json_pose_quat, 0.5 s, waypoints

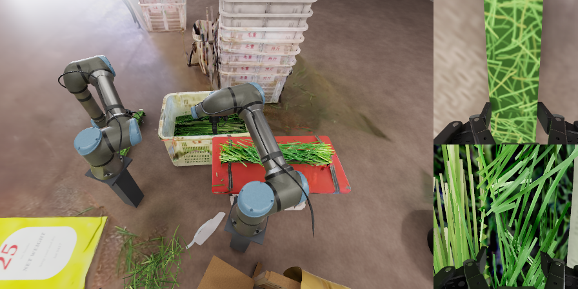R 585 19 173, -32 -14 -94, -85 -39 35, 75. L 463 718 56, 0 0 -100, 25 -97 0, 70. Camera -316 -332 1305, 58 21 -79, 35 -94 0
{"right": {"position": [0.585, 0.019, 0.173], "rotation": [0.147, 0.828, -0.531, -0.101], "gripper": 0.075}, "left": {"position": [0.463, 0.718, 0.056], "rotation": [0.001, 0.992, 0.128, -0.002], "gripper": 0.070}}

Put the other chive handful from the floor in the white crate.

{"right": {"position": [0.583, 0.019, 0.174], "rotation": [0.144, 0.829, -0.532, -0.101], "gripper": 0.074}, "left": {"position": [0.462, 0.718, 0.057], "rotation": [0.001, 0.992, 0.123, -0.005]}}
